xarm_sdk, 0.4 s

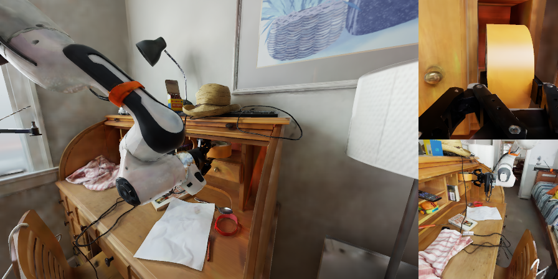R 747 -282 283, 99 11 1, -1 1 100, 49. Camera 318 -598 435, 77 61 -19, 62 -79 1
arm.set_servo_cartesian([747.3, -282.4, 282.6, 89.6, 0.7, 96.2])
arm.set_gripper_position(476)

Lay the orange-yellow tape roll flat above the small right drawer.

arm.set_servo_cartesian([773.2, -283.8, 276.5, 89.7, 0.2, 96.1])
arm.set_gripper_position(85)
